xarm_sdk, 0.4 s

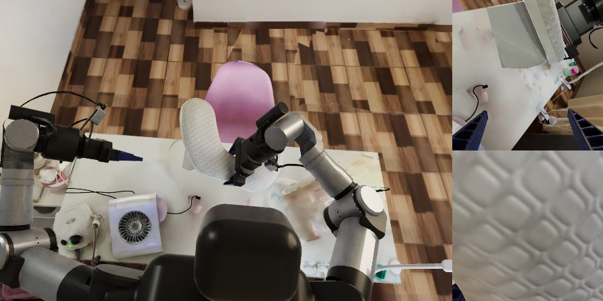R 429 18 211, -4 47 -88, -100 -2 4, 93. L 384 278 350, 20 -83 -52, -46 -55 70, 79. Camera -45 9 1191, 49 2 -87, 7 -100 2
right.set_servo_cartesian([429.3, 18.2, 211.3, 177.6, 28.4, -89.8])
right.set_gripper_position(765)
left.set_servo_cartesian([384.4, 278.3, 349.8, 126.6, -29.8, -6.5])
left.set_gripper_position(648)

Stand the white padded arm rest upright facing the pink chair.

right.set_servo_cartesian([421.7, 11.8, 152.2, 178.6, 6.3, -90.7])
right.set_gripper_position(434)
left.set_servo_cartesian([383.5, 278.2, 348.5, 126.6, -30.0, -6.4])
left.set_gripper_position(658)
